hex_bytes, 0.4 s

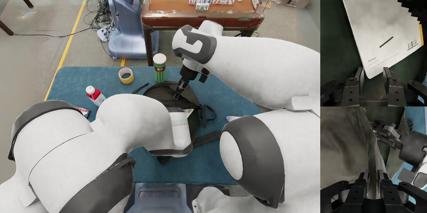R 67 665 346, -35 82 -45, -36 -56 -75, 11. L 81 818 247, 46 85 27, 72 -53 45, 29. Camera 851, -2 92 40, 100 2 0

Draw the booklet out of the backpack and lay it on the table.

800800800800800800FFD83381A7E65B78037FFA79
